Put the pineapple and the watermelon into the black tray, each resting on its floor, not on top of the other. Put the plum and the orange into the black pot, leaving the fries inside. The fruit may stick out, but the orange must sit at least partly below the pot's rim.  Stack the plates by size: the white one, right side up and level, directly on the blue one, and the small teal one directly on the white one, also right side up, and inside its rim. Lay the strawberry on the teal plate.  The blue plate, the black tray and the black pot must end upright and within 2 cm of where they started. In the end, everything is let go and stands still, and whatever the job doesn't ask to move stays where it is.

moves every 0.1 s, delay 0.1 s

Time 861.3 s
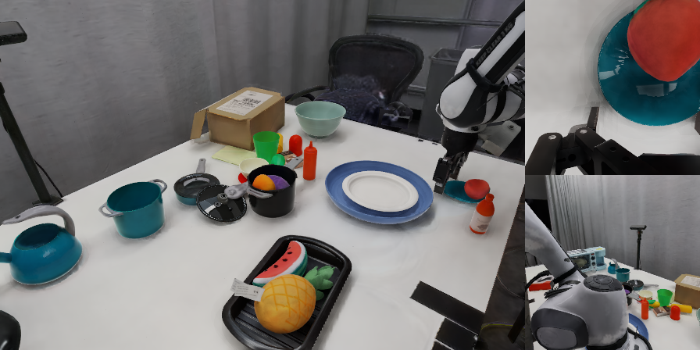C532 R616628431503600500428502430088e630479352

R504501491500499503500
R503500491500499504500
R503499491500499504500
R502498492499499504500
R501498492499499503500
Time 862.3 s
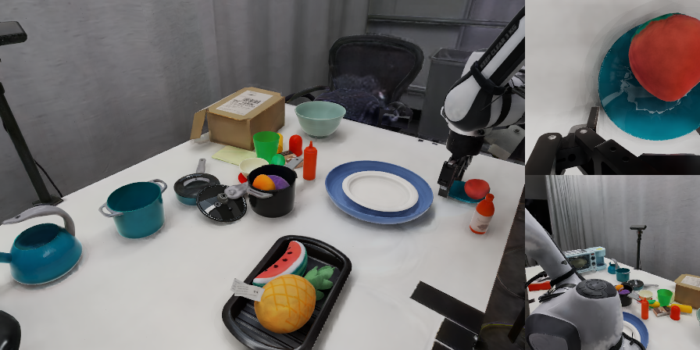C532 R618629429502600500429501430088e631478352

R499497498
R498497500
R498498502
R498499502
hold
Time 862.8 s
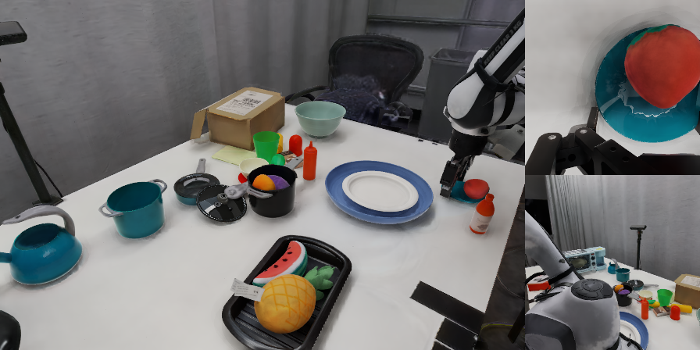C532 R618628428500600500429500429088e632477351

hold
hold
R500501501500500500482
R500501501500500500482
R500501501500500500486
R500502501500500499488
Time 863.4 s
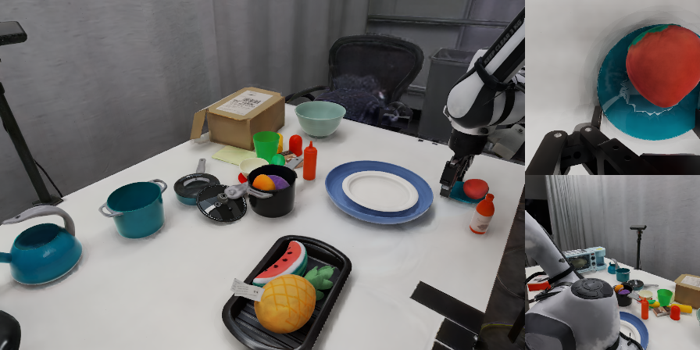C532 R618628428500600500429500429083e632477351

R500502501500500499488
R500502501500500499488
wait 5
R501501501
R501501501
R501501501
R501501501
R501501501
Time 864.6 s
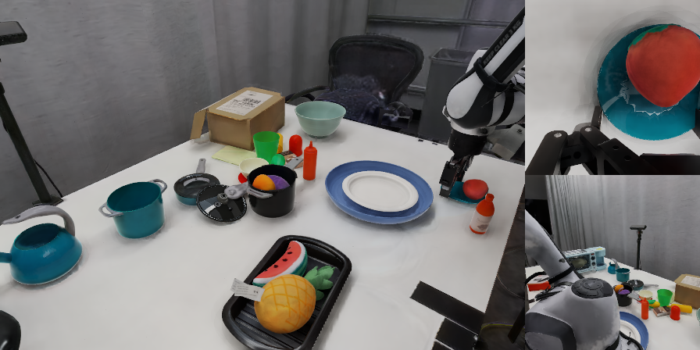C532 R617628428500600500430500429082e632477351

R501501501
R501501501
hold
hold
hold
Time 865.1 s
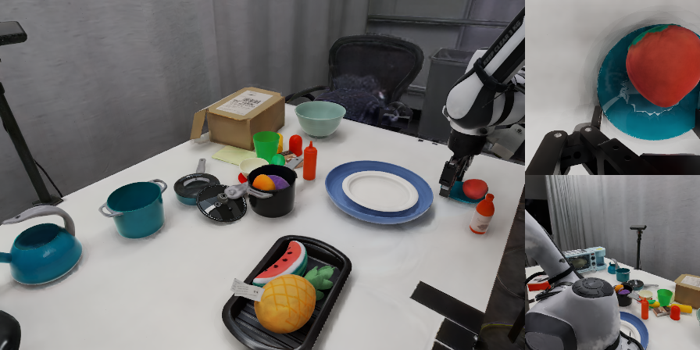C532 R618628428501600500429501429082e632477351

R502496498
R502491496
R502476496
R501462495
R493448495
R484439495
R466446493498500503490
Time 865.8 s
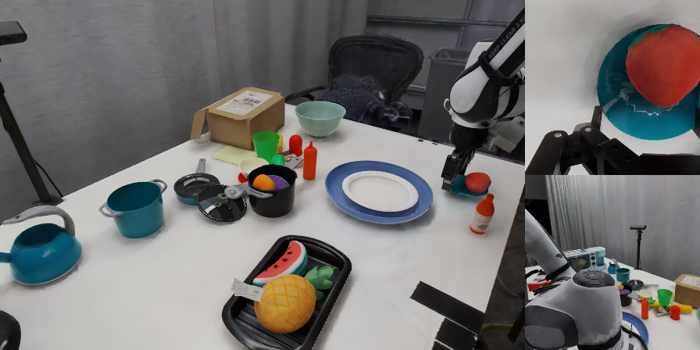C532 R618620430502600501429503429082e633475348

R453458491498500503490
R440473489
R432485489
R427491490
R427494492
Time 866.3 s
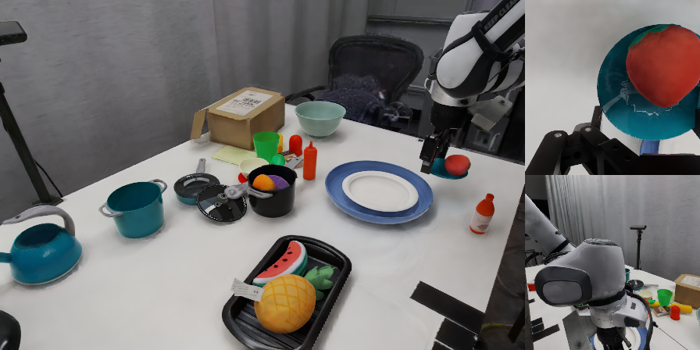C532 R597611429500600502429501429082e631473342

R429496495
R431497497
R440498498
R447499499
R462507501
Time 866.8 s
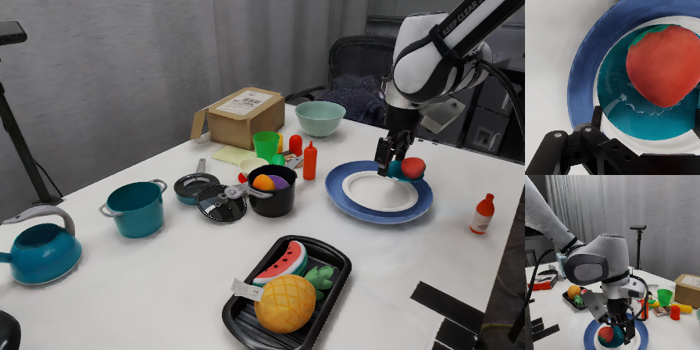C532 R574611427500600501429501429082e623476344

R472515503
R484520502
R491523501
R494520501
R493516501
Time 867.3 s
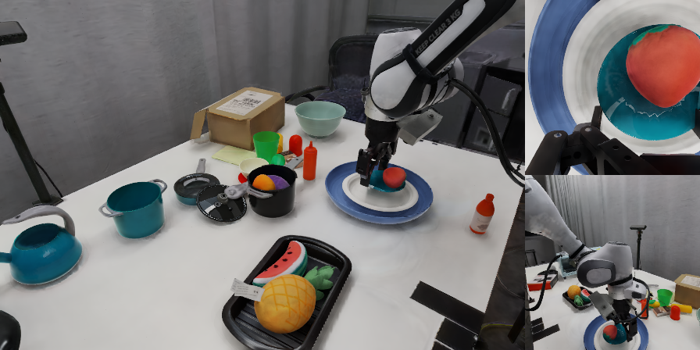C532 R567619427502600500429502429082e616482347

R493511500
R492507500
R493502499499501503490
R493499498499501503490
R494496497499501503490
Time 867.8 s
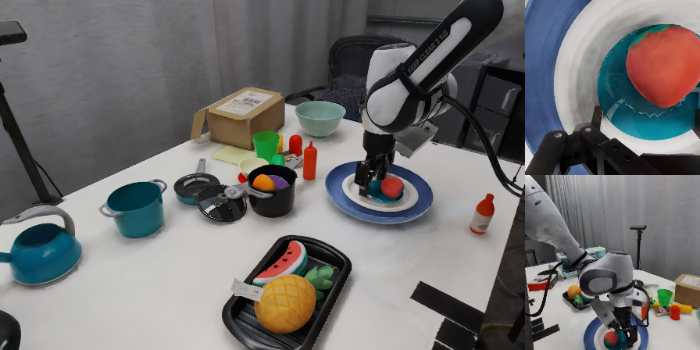C532 R567626428503600500430503429082e614486350

R495496496499501503490
R495496496499501503490
R495496496499501503490
R495496496499500503490
R495496496499500503490
R495496496499500503490
R496496496499500503490
R497496496
R499496497
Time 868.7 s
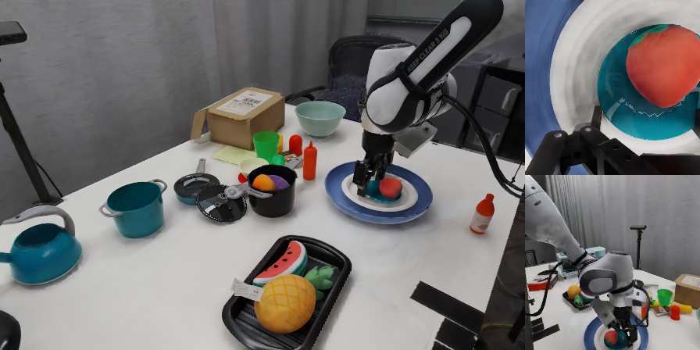C532 R566626427501600500429501430082e614486350

R501496498
R503496499
R503496499
R504497499
R503498498
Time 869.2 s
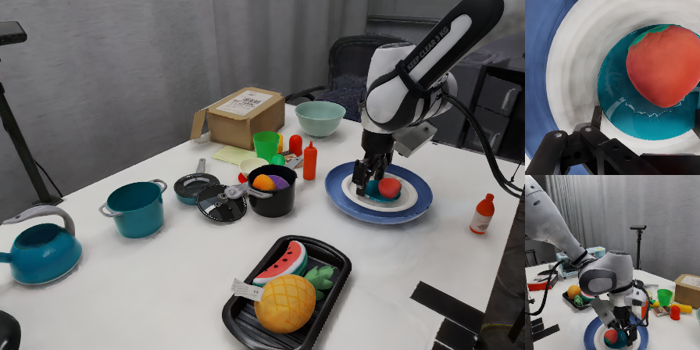C532 R565625427500600500429500429082e615485350

R502499498
hold
hold
hold
hold
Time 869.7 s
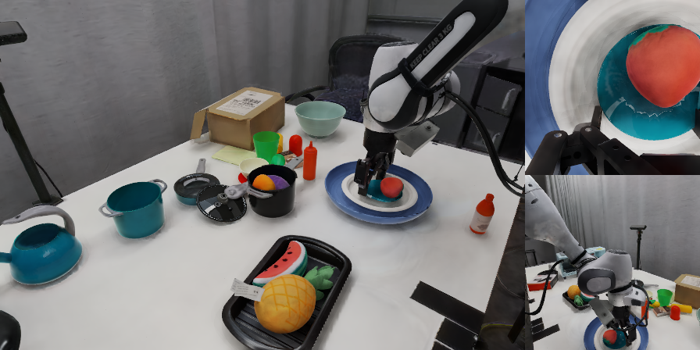C532 R566624426500600499430500429082e615485350

hold
R499501501501500500514
R499501501501500500506
R499501501500500500506
R500501500500500500505
hold
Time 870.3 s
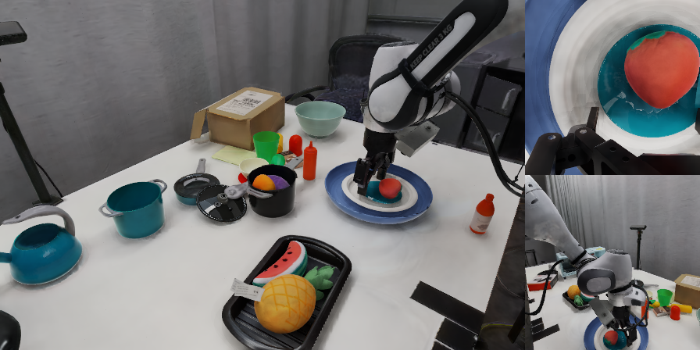C532 R566624427500600500430500429088e615485350

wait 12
R499495501
R499490501
R497476503
R495462505
R496444504
R499431502
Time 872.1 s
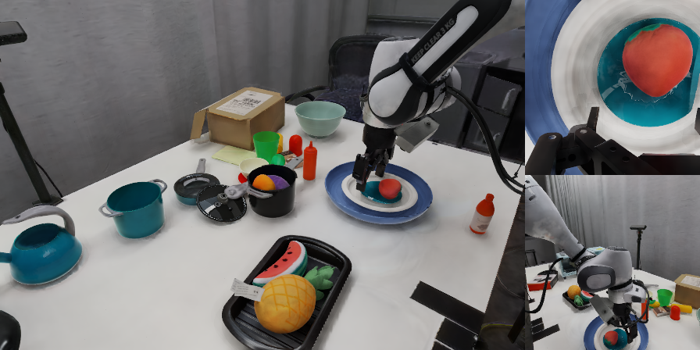C532 R565620427499600501430500429088e616483348

R501427501
R503429500499501497500
R505444500499501496500
R506460501499501496500
R506477501500502496500
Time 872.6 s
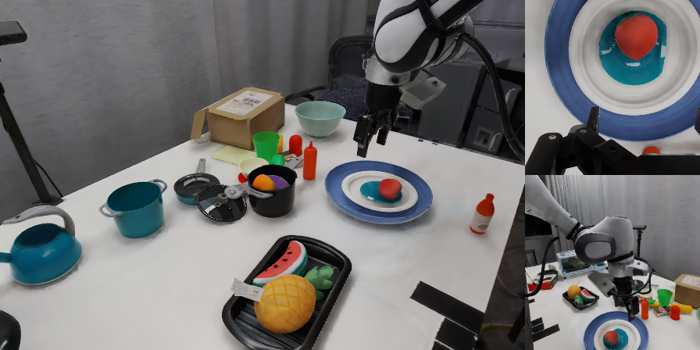C532 R563598428496600500430498428088e623475341

R507489501500502495500
R507495501500502495500
R506496501499502495500
R506496502500502496500
R506496502500502496500
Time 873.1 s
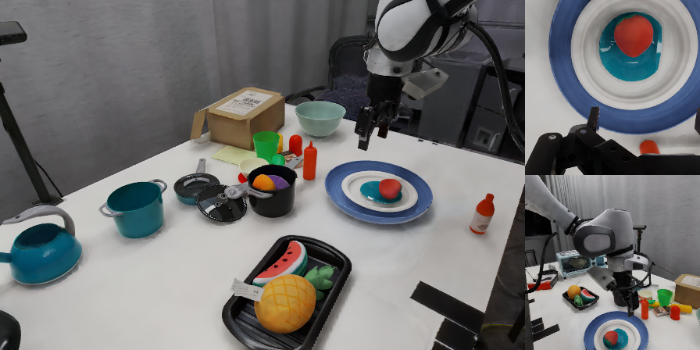C532 R563594428497600500431498428088e624474340

R505496503500502496500
R503496502
R500497501
R499499501
hold
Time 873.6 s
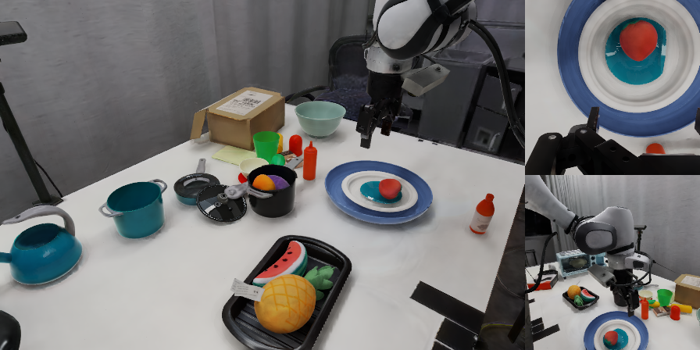C532 R564593428501600500429500430088e624474340

hold
R500502500
hold
hold
hold
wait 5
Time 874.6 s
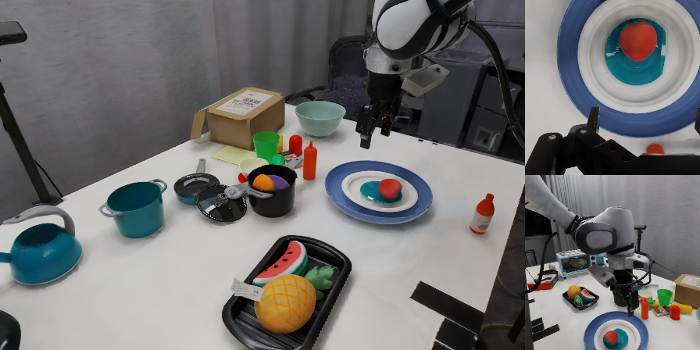C532 R564593428501600500429500430088e624474340

hold
hold
hold
hold
hold
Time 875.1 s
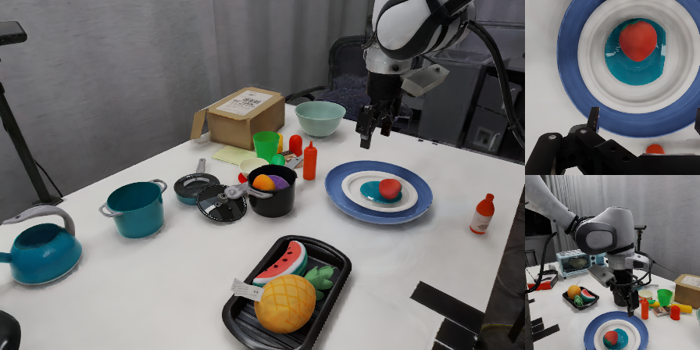C532 R564594428501600500429500430088e624474340

hold
hold
hold
hold
hold
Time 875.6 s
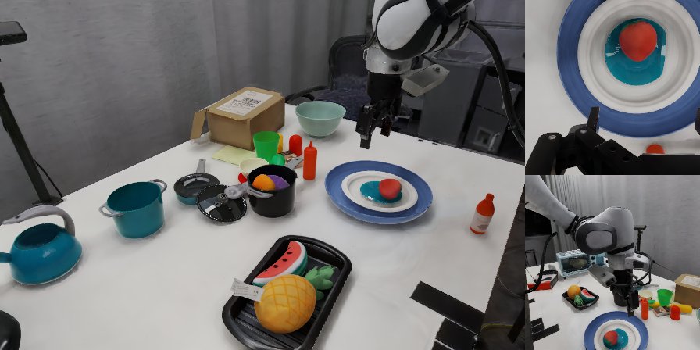C532 R564594428501600500429500430088e624474340

done
